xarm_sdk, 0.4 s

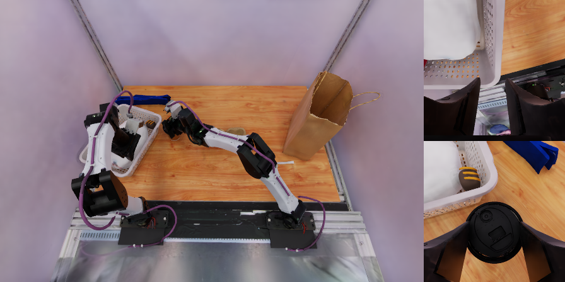R 416 220 116, 59 73 -35, 78 -63 1, 72. L 222 373 162, 15 -6 -99, -35 -94 1, 35. Camera -172 12 954, 51 1 -86, 1 -100 -1
right.set_servo_cartesian([416.4, 219.7, 115.6, 179.1, -69.4, 52.2])
right.set_gripper_position(711)
left.set_servo_cartesian([221.8, 372.5, 162.5, 179.7, -9.5, -20.3])
left.set_gripper_position(352)

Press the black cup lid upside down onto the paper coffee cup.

right.set_servo_cartesian([410.2, 211.2, 86.3, 179.2, -64.4, 52.0])
right.set_gripper_position(640)
left.set_servo_cartesian([221.7, 372.6, 162.4, 179.7, -9.5, -20.3])
left.set_gripper_position(362)
